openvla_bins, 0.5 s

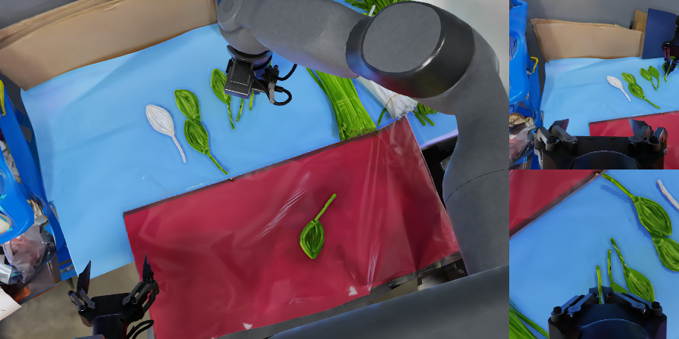R -2 -148 1232, 1 24 97, -97 -22 7, 6. L -219 146 1021, -8 -63 77, 99 -13 -1, 88. Camera 1188, 0 -24 -97

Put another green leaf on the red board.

141 156 93 124 154 207 0 128 128 128 128 128 128 255
